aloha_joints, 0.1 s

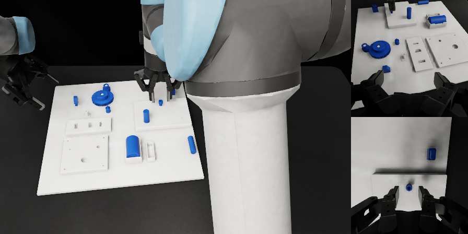R joints -170 -58 92 -125 -90 6, 615 -4 58, 0 0 -100, 7 -100 0, 34. L joints -174 -56 92 -109 -132 114, 599 287 85, -13 -69 -71, -98 19 0, 85. Camera -119 4 697, 71 -5 -70, -6 -100 1
[-3.031, -0.980, 1.604, -1.905, -2.310, 1.986, 1.00, -2.966, -1.012, 1.614, -2.173, -1.569, 0.102, 0.40]

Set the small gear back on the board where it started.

[-3.031, -0.980, 1.604, -1.905, -2.310, 1.986, 1.00, -2.958, -1.020, 1.581, -2.141, -1.569, 0.111, 0.40]
